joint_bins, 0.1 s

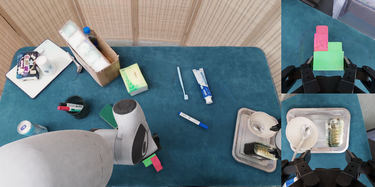R joints -11 -29 -36 -162 -24 136 36, 255 -490 176, 0 0 -100, -96 28 -1, 74. L joints -42 2 -7 -159 -50 148 99, 192 -37 58, -34 -23 -91, -55 84 -1, 57. Camera 152 -12 847, 36 2 -93, 5 -100 0

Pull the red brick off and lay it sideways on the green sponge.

128 128 128 128 128 128 128 224 128 128 128 128 129 128 128 51
